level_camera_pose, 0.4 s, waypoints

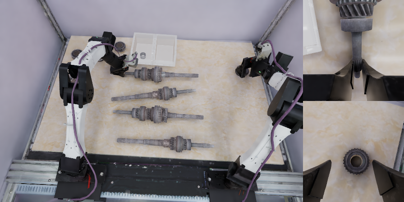R 490 776 603, -26 47 84, 96 1 29, 90. L -146 817 591, 54 84 3, -9 9 -99, 17. Camera 840, 0 89 46, 100 0 0
R622694401474547584596501529090 L463704398554584503491509401017

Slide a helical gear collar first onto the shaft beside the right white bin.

R624695400477548585597500526091 L464704398554584503491510401000
